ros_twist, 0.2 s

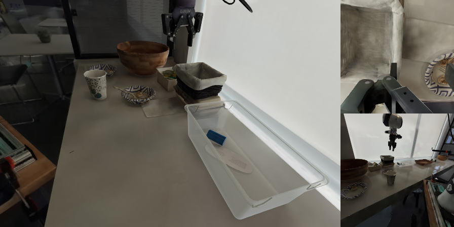R 559 -394 262, 6 -4 -100, -88 48 -7, 64. Camera 21 -691 396, 71 42 -57, 55 -83 8

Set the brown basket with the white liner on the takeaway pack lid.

finished: true
